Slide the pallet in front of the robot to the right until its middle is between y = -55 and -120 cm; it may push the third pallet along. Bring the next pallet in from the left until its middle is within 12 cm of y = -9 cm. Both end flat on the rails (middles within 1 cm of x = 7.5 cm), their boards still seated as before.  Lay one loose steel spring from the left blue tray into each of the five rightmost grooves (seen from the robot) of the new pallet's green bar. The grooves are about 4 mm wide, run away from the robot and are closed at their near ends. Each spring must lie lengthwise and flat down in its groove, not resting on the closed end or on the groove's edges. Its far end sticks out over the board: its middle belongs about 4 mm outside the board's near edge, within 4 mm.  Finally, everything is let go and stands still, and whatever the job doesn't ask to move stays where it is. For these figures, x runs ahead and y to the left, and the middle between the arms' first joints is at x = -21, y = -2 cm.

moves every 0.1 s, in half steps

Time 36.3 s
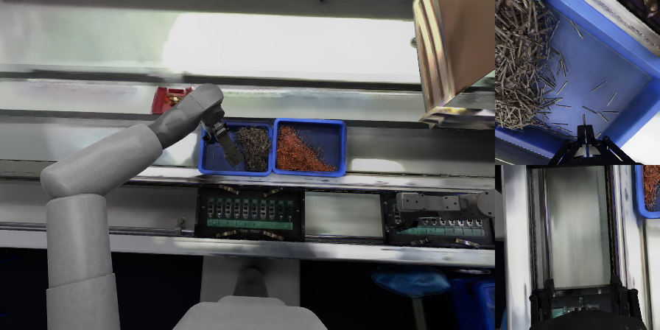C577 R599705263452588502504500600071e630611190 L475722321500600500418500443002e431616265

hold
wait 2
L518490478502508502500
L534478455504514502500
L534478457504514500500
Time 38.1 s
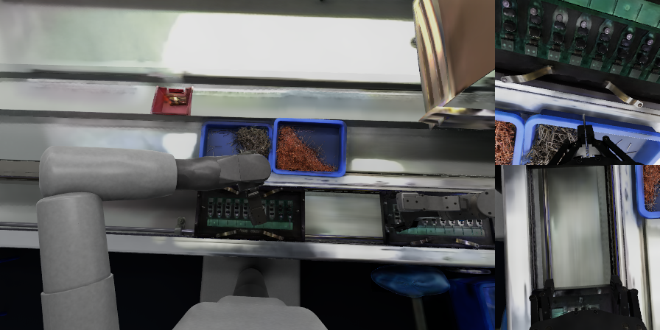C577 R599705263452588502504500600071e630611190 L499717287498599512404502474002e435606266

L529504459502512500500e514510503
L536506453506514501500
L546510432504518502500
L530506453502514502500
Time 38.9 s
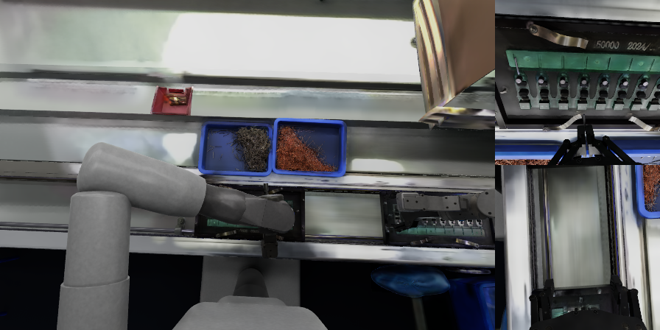C577 R599705263452588502504500600071e630611190 L513719269499598519400501492002e447610267

L533516457500512500500
L537520461504514500500
L536522455502514502500
L527520466502510502500
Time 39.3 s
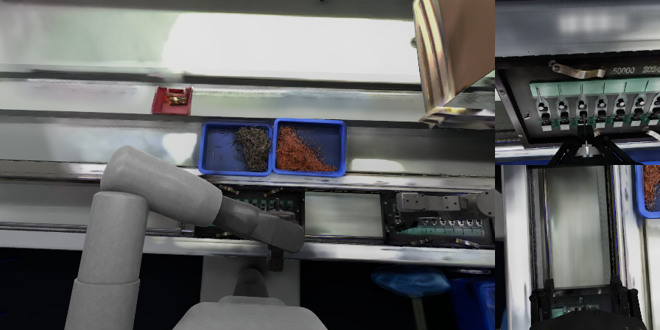C577 R599705263452588502504500600071e630611190 L519722262501598521400501500002e454614267

L518514480502506502500e516528497
L513516489e506532498
L517518489
L515516491500502500500
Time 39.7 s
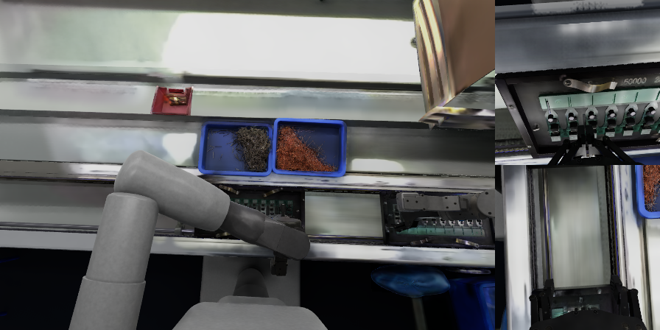C577 R599705263452588502504500600071e630611190 L522725259500598522400500502002e456618266

L513514493
L510514495
L510514495e502524498
L510514495e500526496
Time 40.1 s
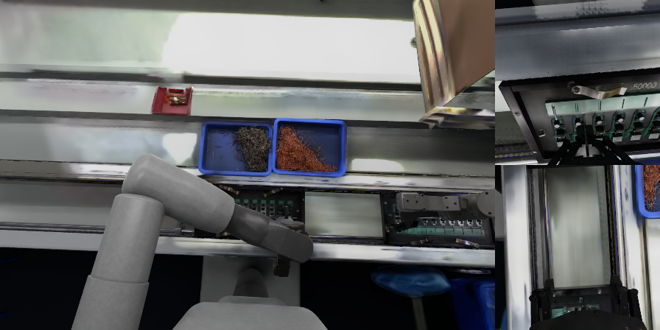C577 R599705263452588502504500600071e630611190 L524727259500597522400500503002e458621265

L509512491
L506508498
L504504498
hold
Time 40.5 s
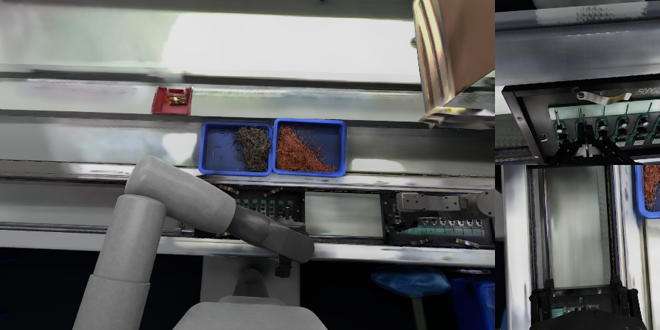C577 R599705263452588502504500600071e630611190 L525728258500598522400500503002e459623265

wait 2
L506506498
L508508499
L506506499
L502504500
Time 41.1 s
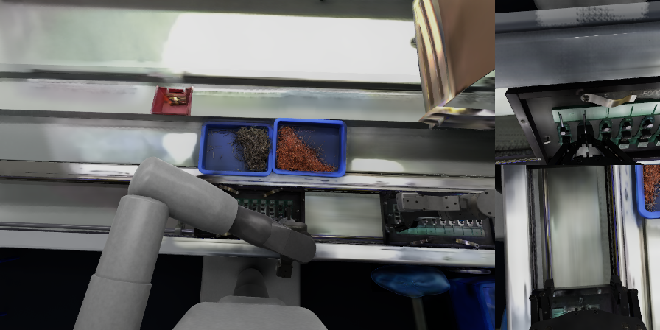C577 R599705263452588502504500600071e630611190 L526729258500598522400500503002e460624265

hold
hold
hold
hold
hold
hold
L500500500
L500498498
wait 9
L500498500
hold
hold
hold
hold
hold
hold
hold
hold
L500500500500502500514
L500500500500502500505
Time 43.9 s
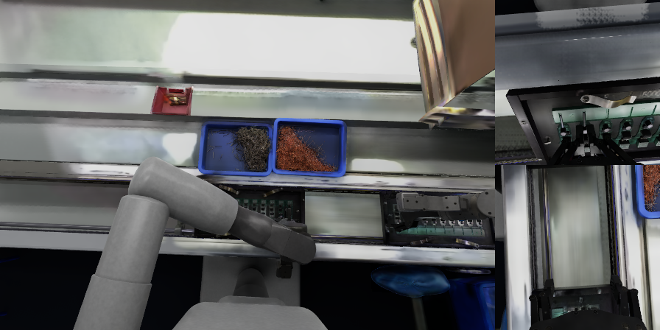C577 R599705263452588502504500600071e630611190 L526729257500598522400500503007e460624265

hold
hold
hold
hold
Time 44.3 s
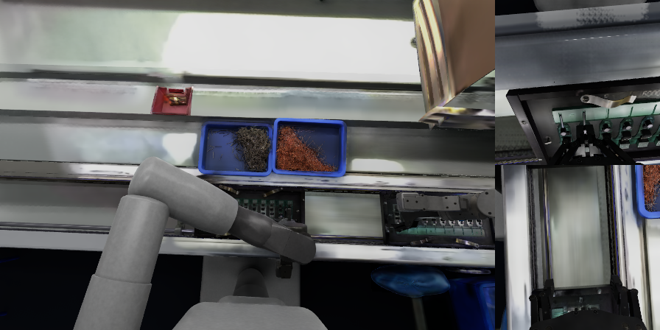C577 R599705263452588502504500600071e630611190 L526729257500598522400500504004e459623265

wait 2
L498492502
L496484504
L480464522496506500506
L465450537494512501506
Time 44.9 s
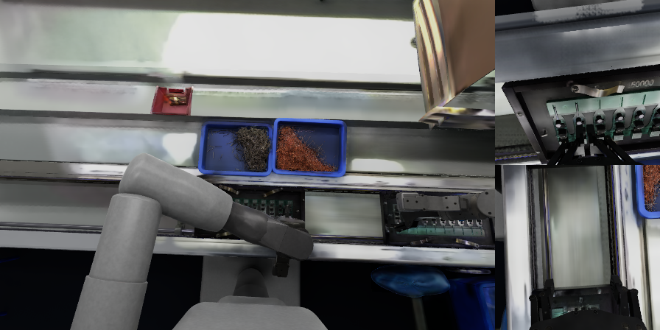C577 R599705263452588502504500600071e630611190 L523724260501598520400499508007e455620266

L455454556494510501505
L454468554494510501500
L453474556494510501500
L471484535496506500500
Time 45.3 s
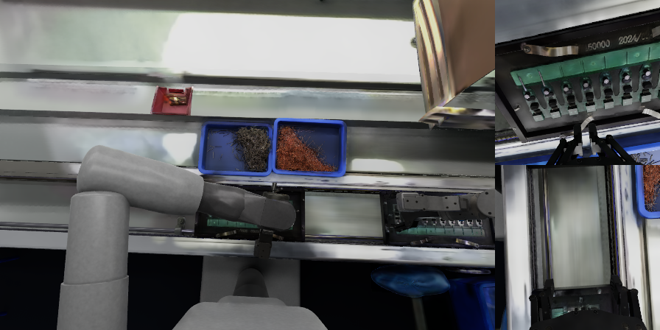C577 R599705263452588502504500600071e630611190 L514718270502599515401499516010e443612267

L467494537496504502500
L458500544494508502500
L447498563496508502500
L465498541
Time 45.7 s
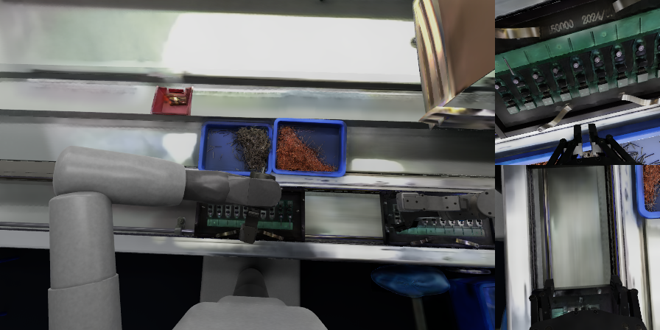C577 R599705263452588502504500600071e630611190 L507717278501599511402499522010e436609266

L465500541498504500500
L458502546494508501500
L443500561494508502500
L463498541
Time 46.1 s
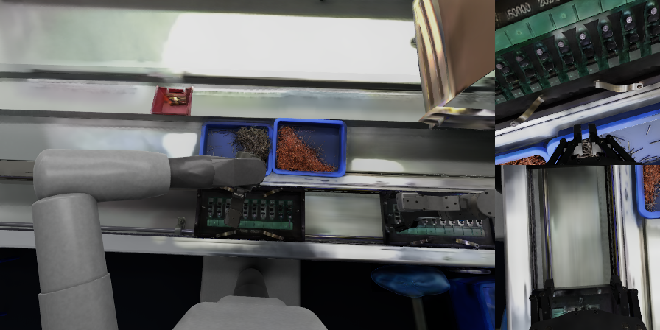C577 R599705263452588502504500600071e630611190 L498717286502600507404499528010e431608265

L463500541498504502500
L458500548494508501500
L445500561494508502500
L464500543
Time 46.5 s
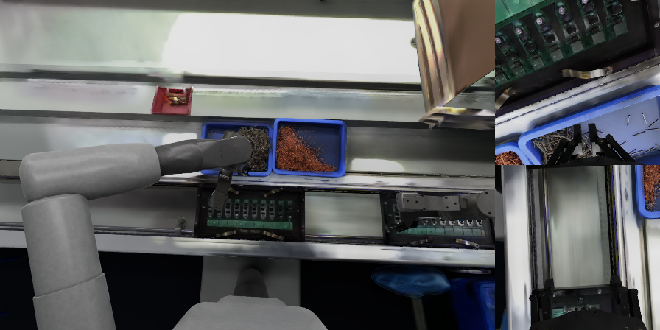C577 R599705263452588502504500600071e630611190 L490717295501600504406500534010e427607264

L465506539498504502500
L461508541496506500500
L458510544496504500500
L467510535496504502500
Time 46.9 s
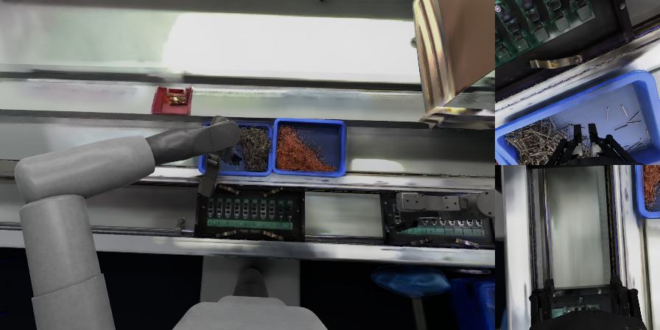C577 R599705263452588502504500600071e630611190 L483718303501600501408500539010e426608264

L478508522
L485510517e494518499
L487512513e494518499
L487512513
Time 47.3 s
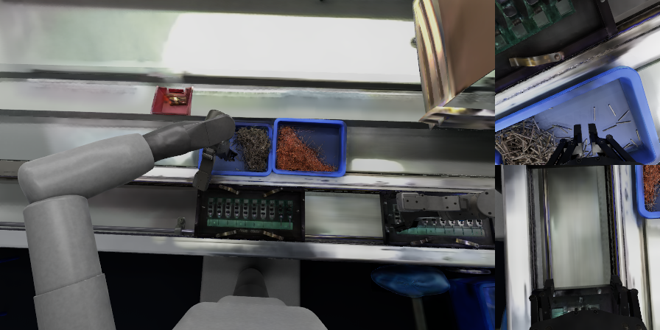C577 R599705263452588502504500600071e630611190 L480720306500600501408499539010e426611264

L491508513500500498500
L491508511
L491508511
L491506511
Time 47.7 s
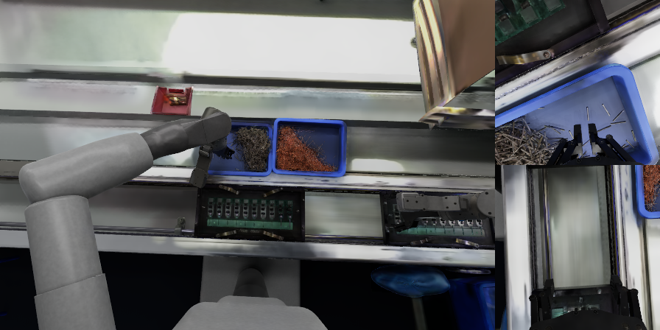C577 R599705263452588502504500600071e630611190 L478722308500600501408500540010e425612264

L491506511
L495504506
hold
hold
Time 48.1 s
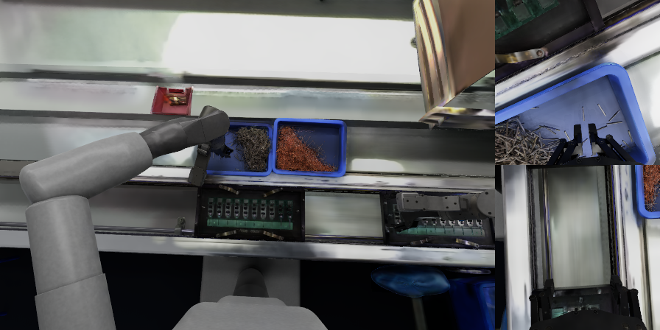C577 R599705263452588502504500600071e630611190 L477722309500600501408500540010e425613264

hold
L500518500498502500500
L500532498
L502530496
L502522498
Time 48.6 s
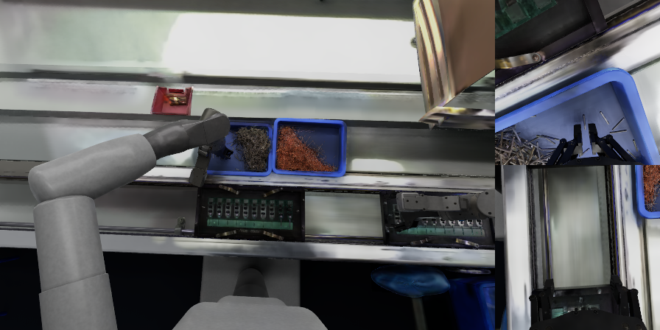C577 R599705263452588502504500600071e630611190 L477727309500600500409500540010e426616264

L500518500
L500516498
L500512498
L502508500
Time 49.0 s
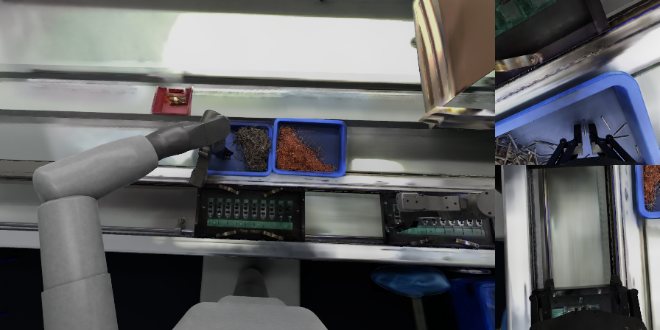C577 R599705263452588502504500600071e630611190 L477729309500600500409500540010e427617264

L502506500500500500495
L500508498500500500495
L498506498500500502495
L498504500
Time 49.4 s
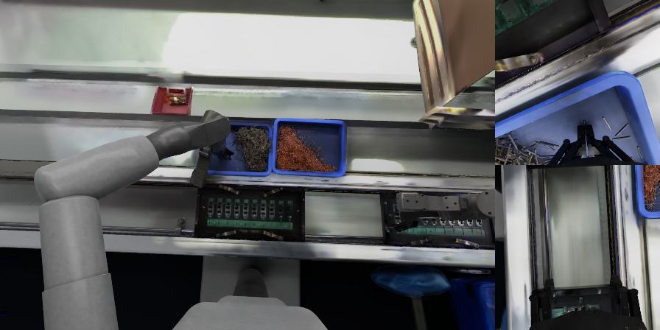C577 R599705263452588502504500600071e630611190 L477729309501600500408501540002e427617264

L498498500
L498492498
L500468498500500500508
L500446500
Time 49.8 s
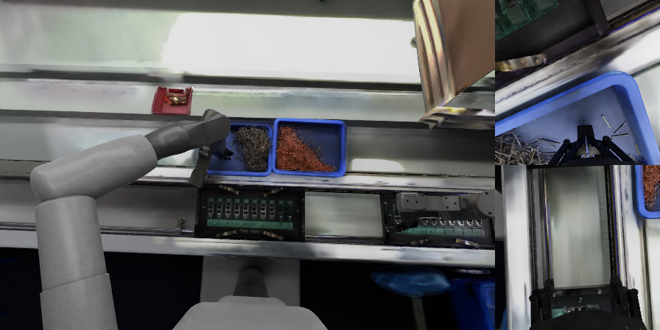C577 R599705263452588502504500600071e630611190 L477727308500600499408500540002e426616264

L500460504
L502484504
hold
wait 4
L516488479500496500500
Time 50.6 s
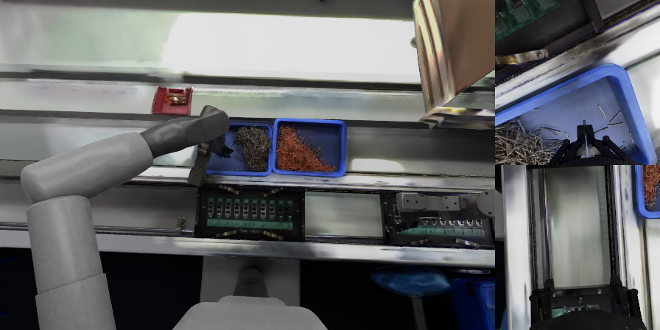C577 R599705263452588502504500600071e630611190 L477722308500600500408500539002e425612264

L533476457500492500500
L531478459500494500500
L531486457502492500500
L536490449502490500500
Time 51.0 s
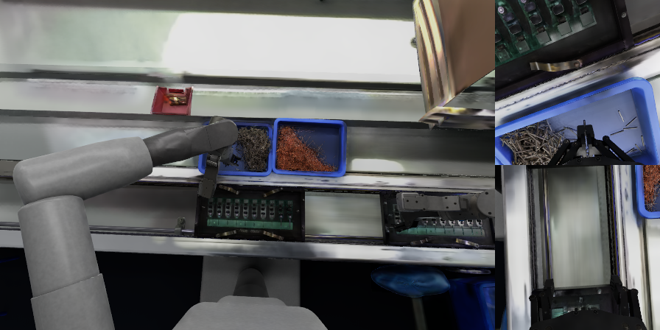C577 R599705263452588502504500600071e630611190 L484718299500600500405500533002e425609264

L543488438500490500500
L527492464
L529496461500496500500
L534498451500490500500
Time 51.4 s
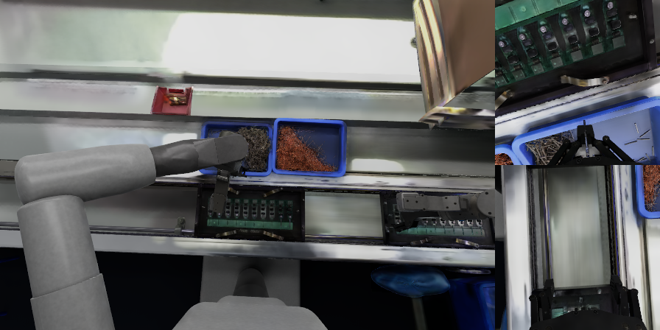C577 R599705263452588502504500600071e630611190 L489717292500600500404500527002e425608264

L547498436500492500500e512514503
L529500461e506514503
L530506455498496498500
L536506447500490500500
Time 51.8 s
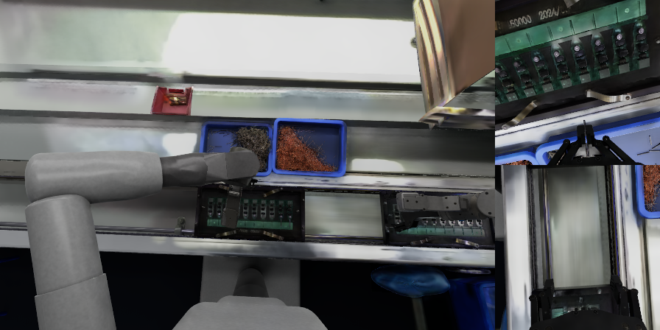C577 R599705263452588502504500600071e630611190 L496717281500600501402500520002e428610265

L544508432498490500500
L529506457
L527508458498494500500
L536512449500490500500
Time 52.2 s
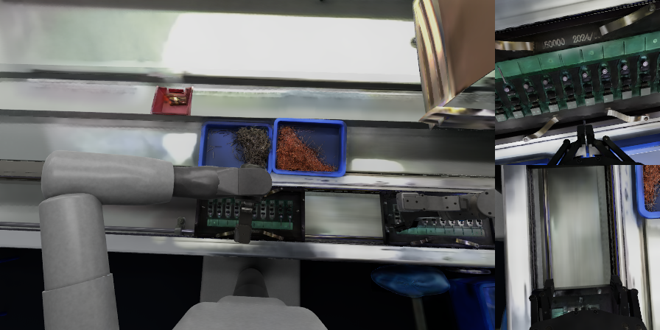C577 R599705263452588502504500600071e630611190 L502718272500600501401499513002e432612266

L546514432500492498500e545508508
L526510456e533496505
L525516466500496500500
L529522467500492502500
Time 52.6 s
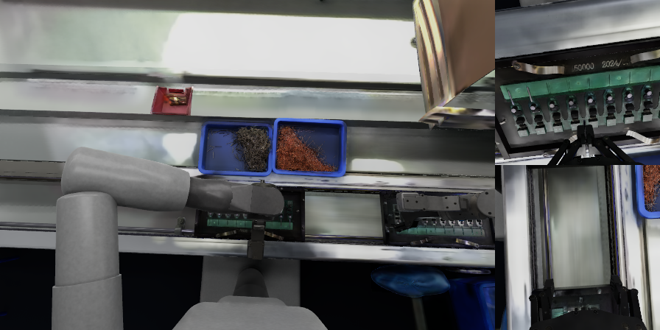C577 R599705263452588502504500600071e630611190 L509721263500600501400500508002e439613267

L535524459498494500500
L529520467500494500500
L518514480
L515514487
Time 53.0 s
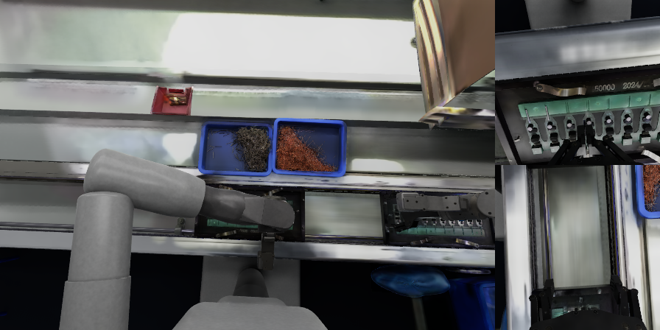C577 R599705263452588502504500600071e630611190 L514724257500600500400500505002e444617267

L515516493
L515518493
L512516495500498500500
L510514495
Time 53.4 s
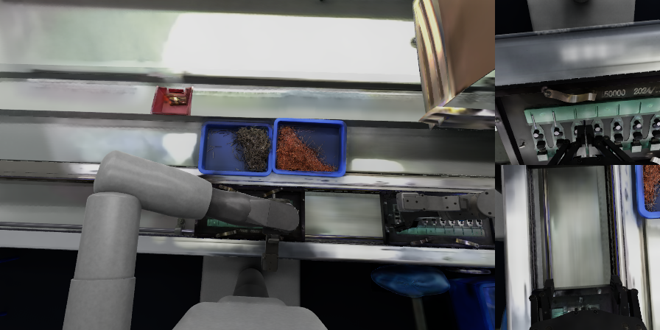C577 R599705263452588502504500600071e630611190 L516726256500600500400500504002e447619267

L510514495
L510514495
L508514497
L504508498
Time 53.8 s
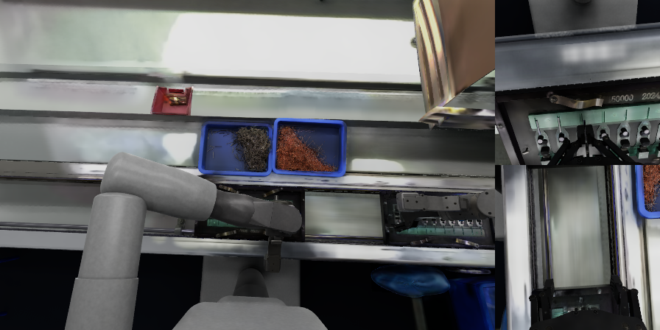C577 R599705263452588502504500600071e630611190 L518728255500600500400500504002e449621266

L502504500
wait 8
L502506502
L504510504
L504508502
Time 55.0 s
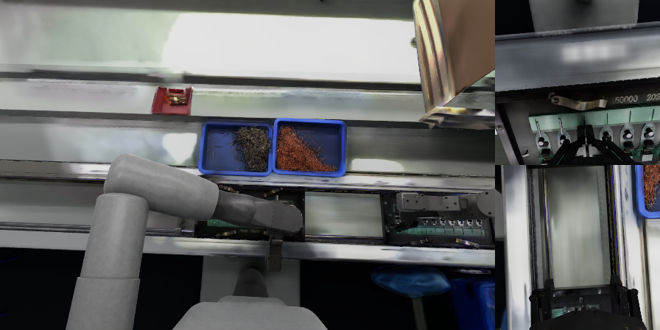C577 R599705263452588502504500600071e630611190 L519730256500600500400500504002e450622266

hold
hold
hold
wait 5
L500500500500500500514
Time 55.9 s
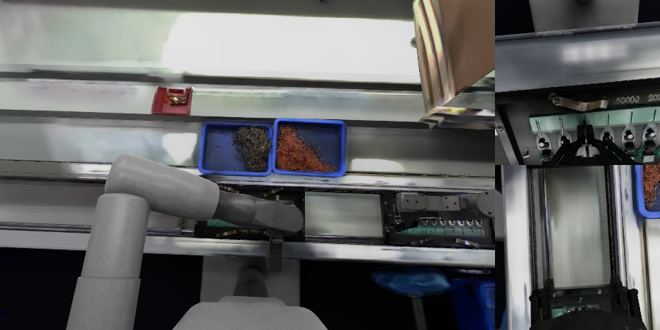C577 R599705263452588502504500600071e630611190 L519730256500600500400500504004e450622266

L500500500500500500505
hold
hold
hold
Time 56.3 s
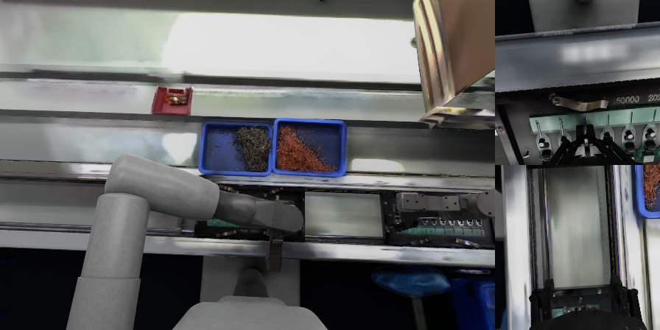C577 R599705263452588502504500600071e630611190 L519730256500600500400500504004e450622266

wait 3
L498492502
L498484502
L488464521500500500506
L479448540500502500506
L471450559
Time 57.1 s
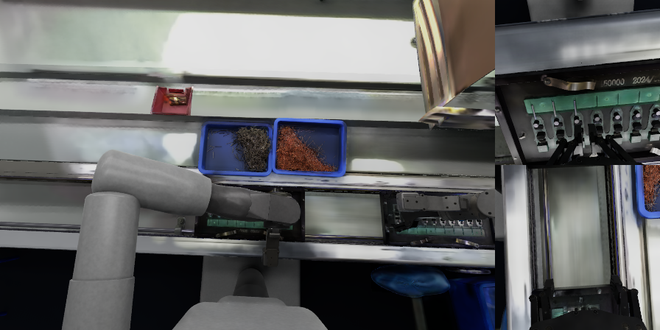C577 R599705263452588502504500600071e630611190 L516723261500600500400500505009e446617267

L469458561
L467464563500502500500
L466476567
L464488569
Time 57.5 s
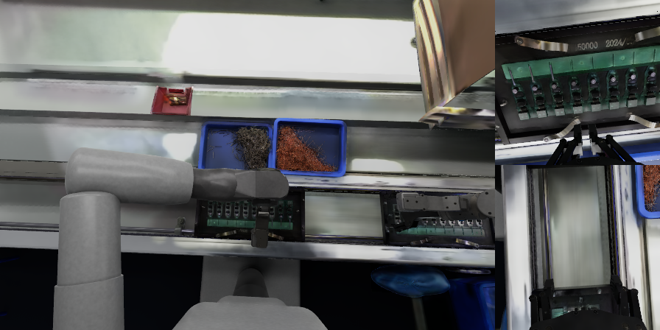C577 R599705263452588502504500600071e630611190 L509718273500600499400500507010e439612267

L464494569502500500500
L476496544
L476498544
L470498555500502500500
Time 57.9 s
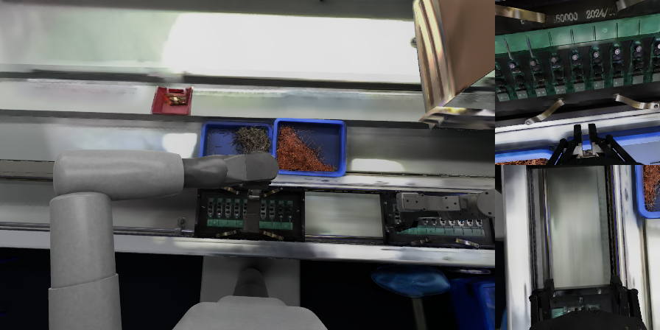C577 R599705263452588502504500600071e630611190 L504718282500600500400500509010e436611266

L460498572e486488497
L474498546
L474498544500500500500
L470498555
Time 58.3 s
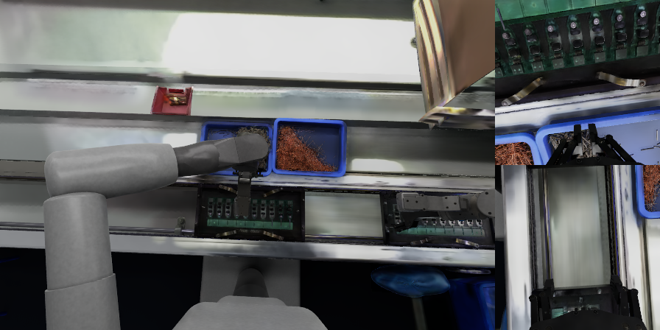C577 R599705263452588502504500600071e630611190 L500718291500600499401500510010e434610266

L460498572502500500500
L473500542
L475506538
L474510544500502500500
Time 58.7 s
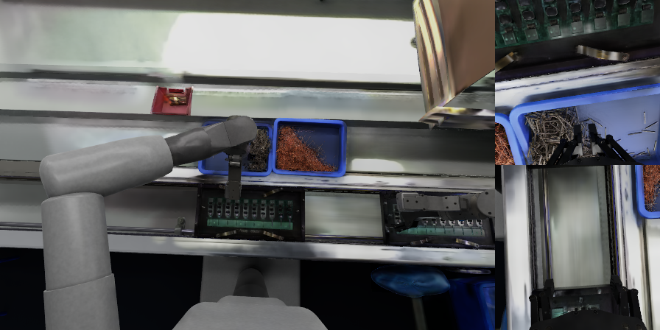C577 R599705263452588502504500600071e630611190 L493718303500600500401500511010e433611266

L470508551
L479506536
L488504523
L490508519
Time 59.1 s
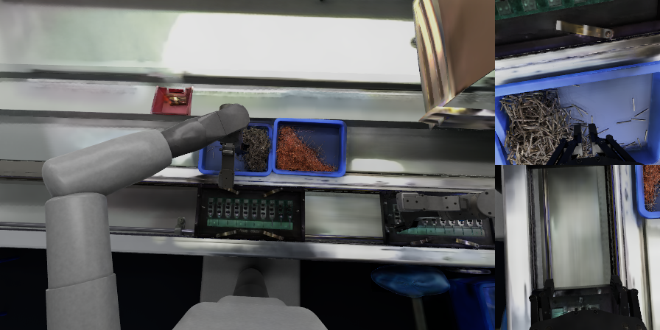C577 R599705263452588502504500600071e630611190 L489719309500600500401500511010e433612266

L491510517
L489510515
L493508513
L493506511
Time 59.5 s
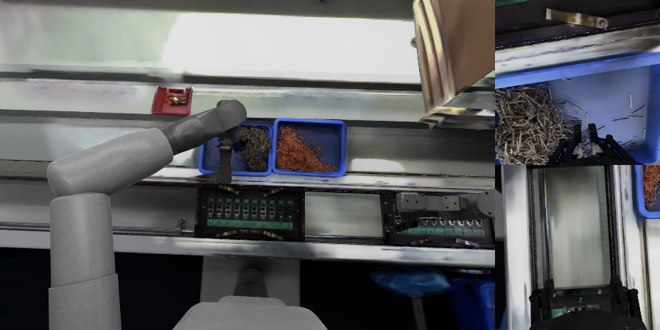C577 R599705263452588502504500600071e630611190 L487721312500600500401500511010e434614266

L495506510
L493508511
L495506510
L496504504
